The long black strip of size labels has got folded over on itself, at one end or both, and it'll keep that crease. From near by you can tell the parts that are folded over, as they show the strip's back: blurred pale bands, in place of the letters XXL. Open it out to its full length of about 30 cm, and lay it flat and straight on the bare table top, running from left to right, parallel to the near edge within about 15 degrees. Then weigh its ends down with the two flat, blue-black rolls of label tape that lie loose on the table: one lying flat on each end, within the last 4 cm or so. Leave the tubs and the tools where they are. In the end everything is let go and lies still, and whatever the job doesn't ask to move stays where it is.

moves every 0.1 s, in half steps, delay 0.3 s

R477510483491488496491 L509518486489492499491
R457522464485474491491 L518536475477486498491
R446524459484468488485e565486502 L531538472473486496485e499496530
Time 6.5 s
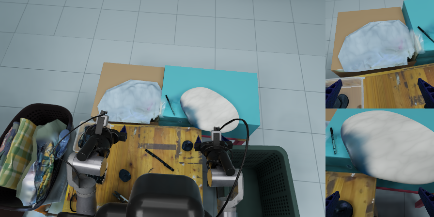C564 R555785352493558581600501508102e560751232 L445760357514561578598500482101e429753253

R449526458482470487490e568486510 L528538473475484497490e487494533
R446526459482468487485 L524540472473484501486
R444522460483468490490 L527540471472486498490
R446524459481470489485 L529538472475486497485e504494535
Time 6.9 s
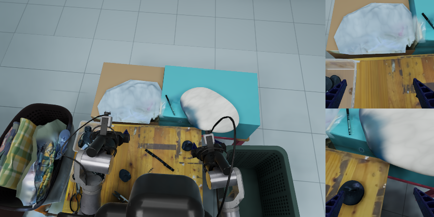C564 R546790345484568572596496526086e566750233 L449767352508573568600496493086e431752257

R448524460482470487490 L524540472474484499490e495492535
R446524459484468488485e517494534 L523540471473484501486
R471514477490482493490e514496522 L516522485485490499490e492494523
R471516477488482492495 L519524483483492499494e365442585
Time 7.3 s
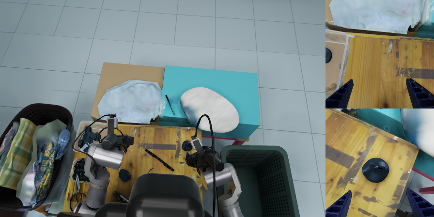C564 R534795336475578557588493548068e571748237 L453775346502585553600494506068e430751264

R459524465483474490490 L513532477475486502490
R447526457481468489490 L511544468469484505490e414426594
R453524463483472490485 L507542470473484505486
R461520471486476491490 L513532477479488501490
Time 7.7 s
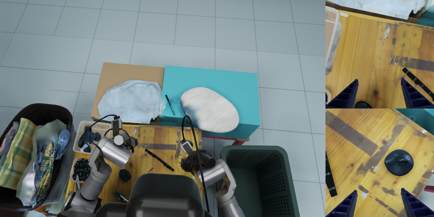C564 R525800328471586542576495565052e572748244 L459782341500593538598493518053e421744275

R467514476490480493495 L511526481482490500495e502484525
R483508485495490496500 L506514492491494500500
R484508488495492497490 L503510495493496501490
R484510486493490497490 L506512492491494500490e493482519
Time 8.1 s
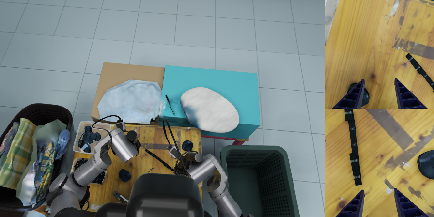C564 R517803322470591529565497576040e570748250 L462788336496597524596497527041e415737284

R484508488495490497494 L509512491492494498494e489476524
R487506490495492496500e506494520 L499510497495496502500
R488506492495494496500e508492521 L503510495
R494506495497494496500 L505508494496498500500
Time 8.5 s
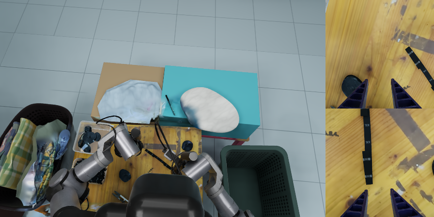C564 R515805320470592525560498580031e569748253 L463790334496598519595498530032e415735287

R494506493496494498500 L505508494494498499500e488474521
R495506491496494498500 L504506495494496499500e483466527
R494504493497496496500 L496504500
R495504496 L501504498
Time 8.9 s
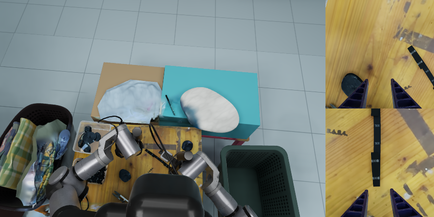C564 R512806318471593521557500582031e569747256 L464792332497599514595498532032e414733289

Re508494511
Re511494510 Le493486510
Le493486510
L495500502
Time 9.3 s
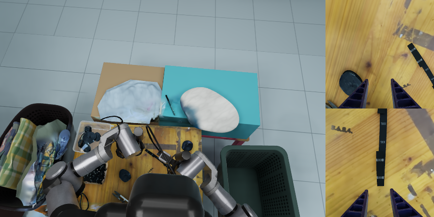C564 R511806317471594519555500583031e569747257 L464793333496599514594500533032e412730292

hold
hold
hold
R515500505500486500500 L523512498492488494500
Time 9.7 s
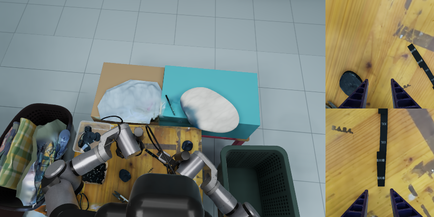C564 R511806317472594519555500583031e571746258 L464793333495599514594500533032e412729293

R531500510500472500500 L546524497485476491500
R541502517500470500500 L558528499484472488500
R539502516500472500500 L557526500484470488500e535494521
R539502516501472498500 L556526498484470488500e532490522
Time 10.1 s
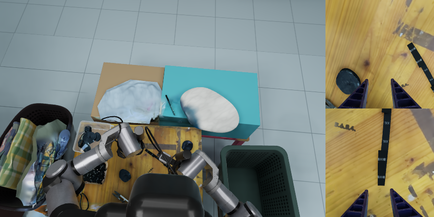C564 R515807318469594514543500590031e574744260 L469796332499600506590498543032e416729294

R539502516500470500500 L553528500485472491500
R539502516500470500500 L555530495484472488500
R541502517501472498500 L556528498484472488500
R530500512500476500500 L555528500484472488500
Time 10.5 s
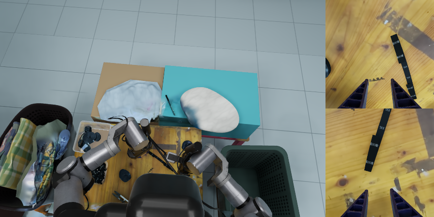C564 R521807320466594508524501597031e580740263 L480801331506600496580497560032e423730296

R524500509500484500500 L554526499485472489500
R513500506500492500500 L530514501492482494500
R505500503 L522518499494488495500
R504500502e514486507 L523524502494490495500e515496505
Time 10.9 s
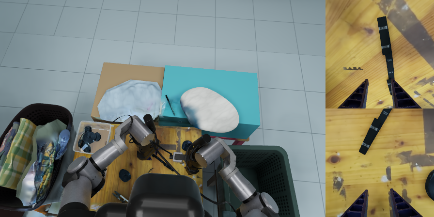C564 R528807323466594502506500600031e584737266 L491807331517598487566499575032e432732296

Re518484508 L521528499493490497500e515496505
R504500500 L508524502
L504520497
L503516499
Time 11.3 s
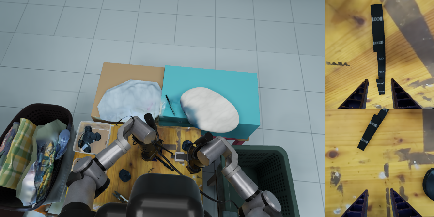C564 R529807323466594502506500600031e585735267 L495812331520597485560500580032e435733296

L503514499
L503512499
R501500498e513488506 L503512499
Re514486509 L503512499
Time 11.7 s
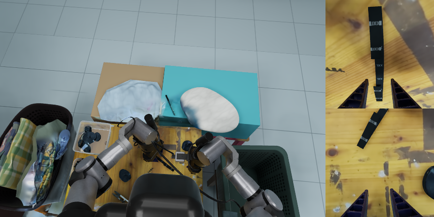C564 R529807323466594502506500600031e586734268 L495815331521597484559500580032e437733297

R502500501 L500512500e497494505
L500506500e495494506
L496502505
hold
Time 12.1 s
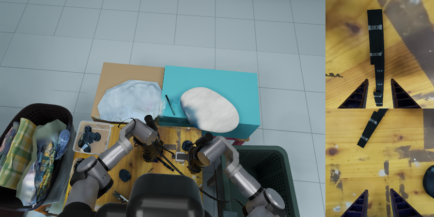C564 R529807323466594502506500600031e587733269 L496818330521596484560500580032e438733297

hold
hold
hold
hold
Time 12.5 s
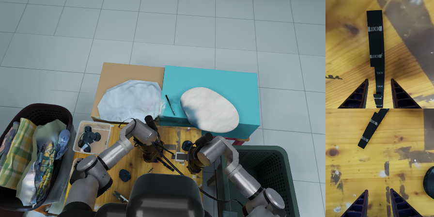C564 R529807323466594501506500600030e587733269 L495818331521597484560501580032e438732297

L500500500500500500468
L500500500500500500468
L500500500500500500482
L500500500500500500489
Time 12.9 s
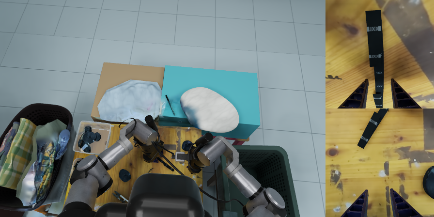C564 R529807323466594502506500600030e587733269 L495818331521597484560500580018e438732297

L500500500500500500489
L500500500500500500489
hold
hold
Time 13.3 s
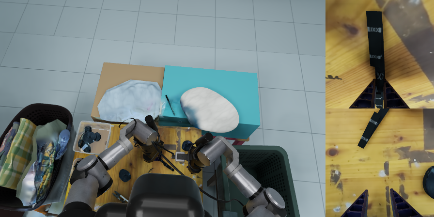C564 R529807323466594502506500600030e587733269 L496818331521597484560500580011e438732297

hold
hold
hold
hold
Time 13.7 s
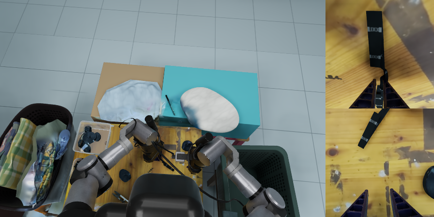C564 R529807323466594502506500600030e587733269 L496818331521597484560500580011e438732297

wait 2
L500472500500490500490
L500444500500478500490
L495444496503474499490
L489458490503472499490
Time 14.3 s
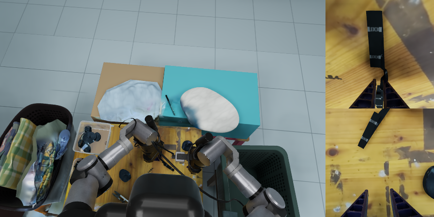C564 R529807323466594502506500600030e587733269 L495816331521597484557501582011e436732297

L484470486501470498490
L484478488501468498490
L483482485501468498490
L481482484500468500490
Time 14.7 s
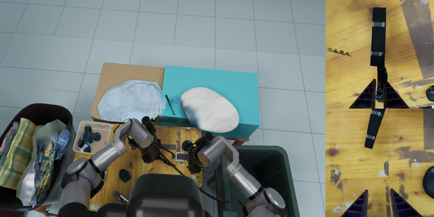C564 R529807323466594502506500600030e587733269 L494806330524597490538500593011e427734294

L479482484500468500490
L478482485501468498490
L486490491501482498490
L495498496
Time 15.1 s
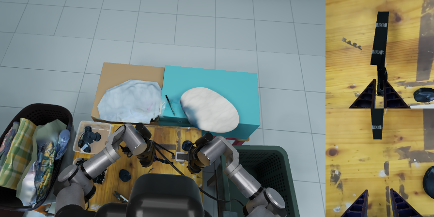C564 R529807323466594502506500600030e587733269 L490803327525597496513500599011e420736289

hold
hold
hold
hold
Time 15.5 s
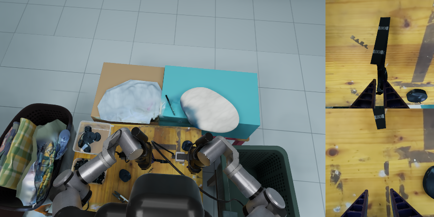C564 R529807323466594502506500600030e587733269 L488801326526597499506500600011e417738286

hold
hold
hold
hold
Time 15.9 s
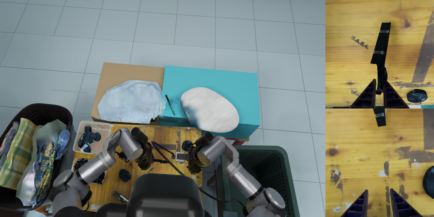C564 R529807323466594502506500600030e587733269 L488802326526597499506500600011e417738285

hold
hold
hold
hold
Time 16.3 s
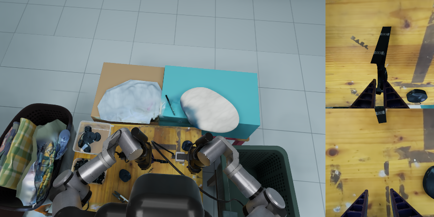C564 R529807323466594502506500600030e587733269 L488802326526597499506500600011e417738285

hold
hold
hold
hold
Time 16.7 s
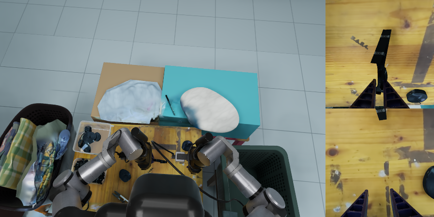C564 R529807323466594502506500600030e587733269 L488802326526597499505500600011e417738285

hold
hold
hold
hold
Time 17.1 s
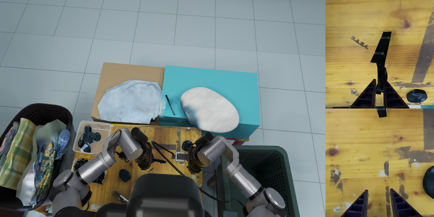C564 R529807323466594502506500600030e587733269 L488802326526597499505500600011e417738285

hold
hold
hold
hold
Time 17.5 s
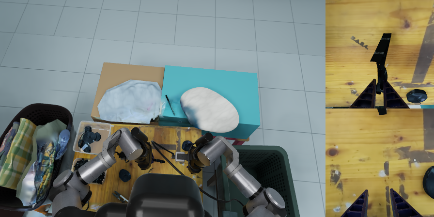C564 R529807323466594502506500600030e587733269 L488802326526597499505500600011e417738285

hold
hold
hold
hold
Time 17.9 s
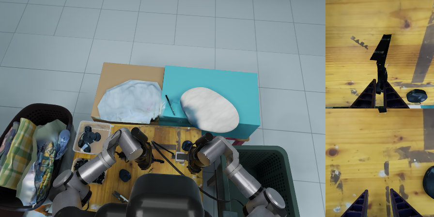C564 R529807323466594502506500600030e587733269 L488802326526597499505500600011e417738285

hold
hold
hold
hold
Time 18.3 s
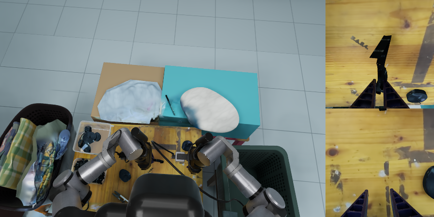C564 R529807323466594502506500600030e587733269 L488802326526597499505500600011e417738285

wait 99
R500500500487540500500
R500500500473578501500
R498502499465594504500
R499502497463600503500
R501502498462602502500
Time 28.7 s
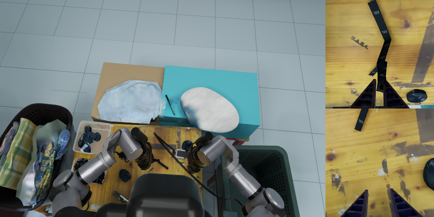C564 R529807323466594503534510593030e585734269 L488802326526597499506500600011e417738285

R498502499463602505500
R500502500463604505500
R500502496461602504500
R499502497462602502500
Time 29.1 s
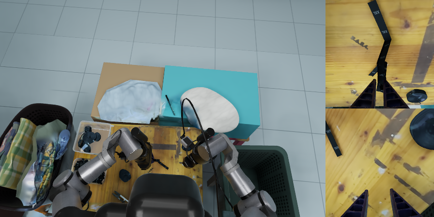C564 R529807324466594503587530538030e580738268 L488802326526597499506500600011e417738285

R499502497463602503500
R497500496463602505500
R499500497463604505500
R496500498463602503500e489510481
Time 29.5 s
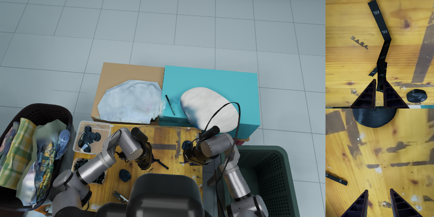C564 R529807324466594502585531458030e574742265 L488802326526597499506500600011e417738285

R497502496463600503500e496508480
R501502498471584502500
R497500496474572503500
R470504493485552499500
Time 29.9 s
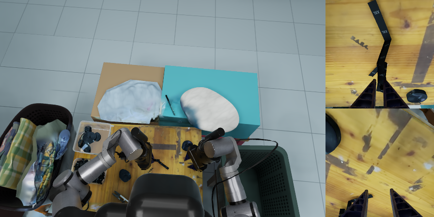C564 R530807324467594502527512405030e569746261 L488802326526597499506500600011e417738285

R445508490493534492500e486508487
R426508488495526491500e487506494
R434510489497524488500
R428508488498526490500
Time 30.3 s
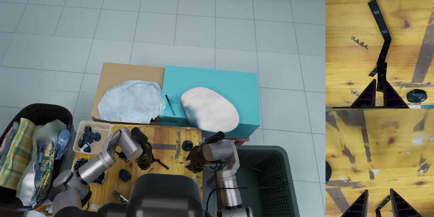C564 R524808323469595504485499401030e564748258 L488802326526597499506500600011e417738285

R431508487497526492500
R457506489496516494500e497498512
R467508491498512495500e511494519
R477514498500514491500
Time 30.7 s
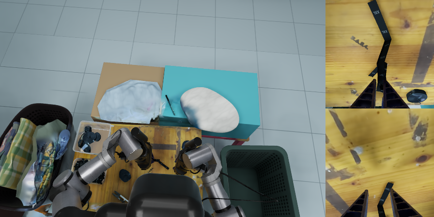C564 R512810321479598507465500406030e559749258 L488802326526597499506500600011e417738285

R468514494498514495500
R478508496497510496500e503494517
R489510499498506499500e518490522
R501516503500504496500
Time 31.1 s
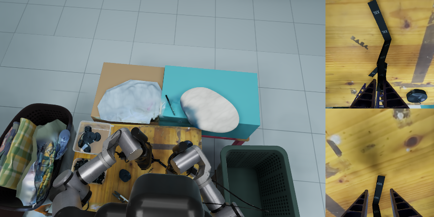C564 R506813320484598508455500410030e558749259 L488802326526597499506500600011e417738285

R498518499497506496500
R493514501499506497500e510492516
R493512501499506497500e516490518
R500514500500506496500
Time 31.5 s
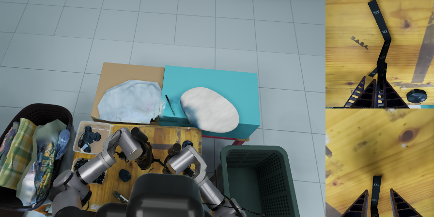C564 R504815320486599507450499413030e558748262 L488802326526597499506500600011e417738285

R498512499
R496506498
R497502496e507496508
Re510496507
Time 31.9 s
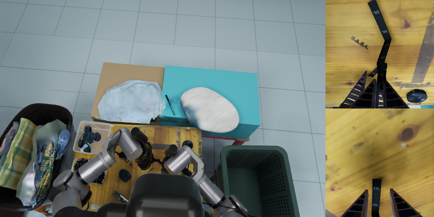C564 R504817321489599508447501415030e559747264 L488802326526597499506500600011e417738285

hold
hold
hold
hold
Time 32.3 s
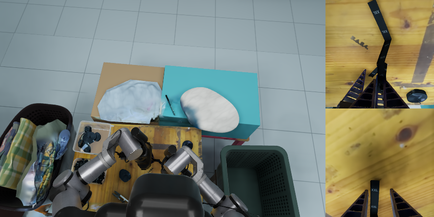C564 R504818320489599507447500415030e560747265 L488802326526597499506500600011e417738285

R498500499500500500470
R500500500500500500470
R502500501500500500484
R502500501500500500490
R500500500500500500490
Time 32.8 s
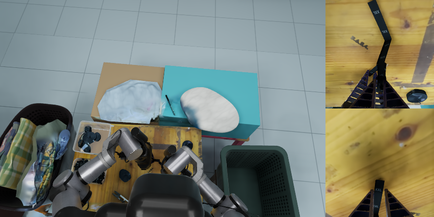C564 R503818320488599507447500415011e560747265 L488802326526597499506500600011e417738285

R500500500500500500490
hold
hold
hold
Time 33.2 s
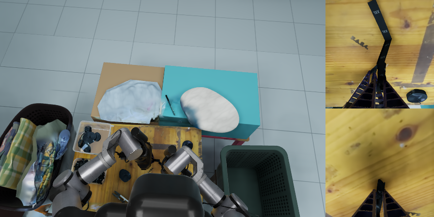C564 R504818320488599507447500415011e560747265 L488802326526597499506500600011e417738285

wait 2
R513500501500494500490
R526500501500490500490
R540496503499484497490
R547490502499480497490
R553478505500478496490
R553470505500476496490
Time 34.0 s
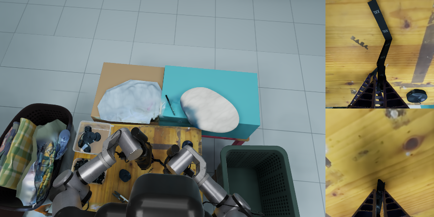C564 R508818320488599506454500411011e564746266 L488802326526597499506500600011e417738285

R545458508501474498490
R540452508501474498490
R527444508500474496490
R518440508500474496490e528464540
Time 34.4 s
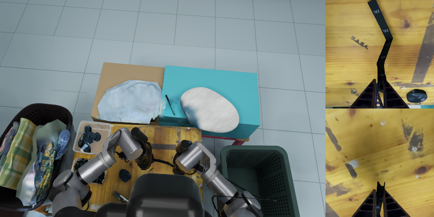C564 R518812320490599503470500404011e572742268 L488802326526597499506500600011e417738285

R504440511501474498490e522462543
R495442511502472496490
R485452508499476497490
R481460509499480497490
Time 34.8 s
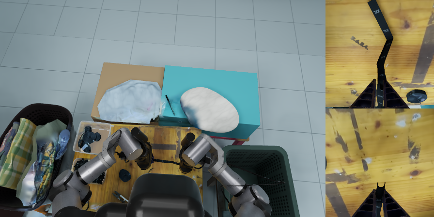C564 R522800322491600501489500401011e576736275 L488802326526597499505500600011e417738285

R488480503501488498490e502474529 L500500500500500500521
R495494502e510482516 L500500500500500500521
L502498501500500500516
hold
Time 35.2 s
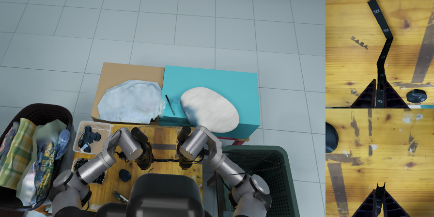C564 R519792323492600500503500400010e576732281 L488802326526597499505500600015e417738285

hold
hold
hold
L472498502500490509500
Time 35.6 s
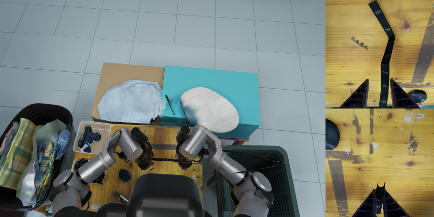C564 R520793323493600500503500400010e577730282 L488802326526597499505500600030e417738285

L443498504499478517500
L437506502500476518500
Re516476514 L450516499499480515500
Re518472517 L462516496497484512500
R507500503 L471518495498488510500e488492503
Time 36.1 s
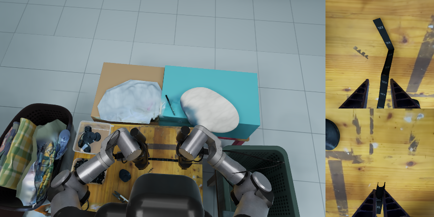C564 R520793323493600500503500400010e578729283 L480802326517599502493500600030e415737285

L476520495498490508500e486492502
L481516498499492506500
Re513476515 L485512499500492504500
Re515472516 L487512499500494504500
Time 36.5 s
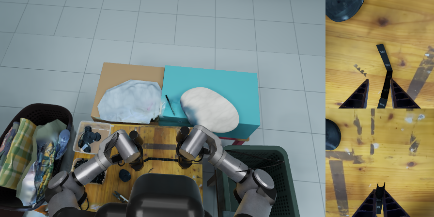C564 R520793323493600500503501400010e580726284 L473805325510599501484501599030e413737284

R504500502 L488512497
L489512495498496504500
L488512497498494504500e491492505
L488512497498494504500e490490507
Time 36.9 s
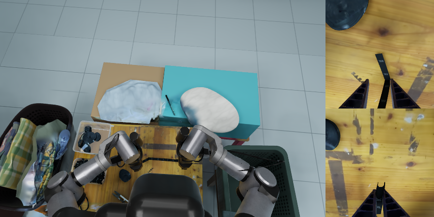C564 R520793323493600500504501400010e581724285 L471807326508600502480500598030e412737284

Re508480511 L491506500
Re507482510
hold
hold
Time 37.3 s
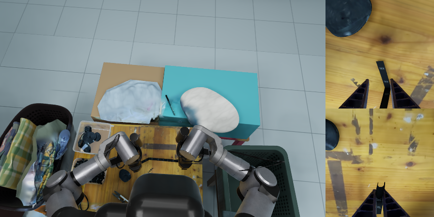C564 R519793323493600500503500400010e581723286 L470809325505600501476500597030e411736284

hold
hold
hold
hold
R499498502500502500492
